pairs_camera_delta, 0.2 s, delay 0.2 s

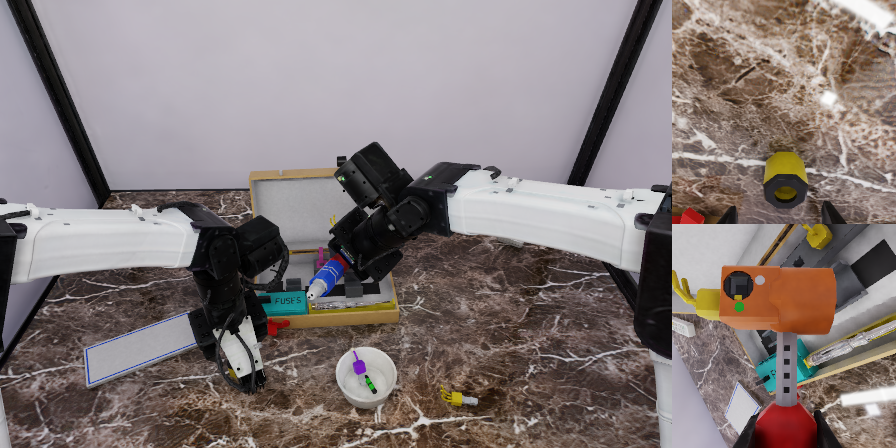R 10 59 724, -41 37 83, 66 75 0, 30. L -157 201 712, 1 77 64, -88 31 -35, 50. Camera 663, -1 -76 -65

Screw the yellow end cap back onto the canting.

R: position x=+0 y=+0 z=+0 grip=-12 | L: position x=-5 y=+9 z=+9 rotation rx=+0.4 ry=+2.6 rz=+2.2 grip=-1
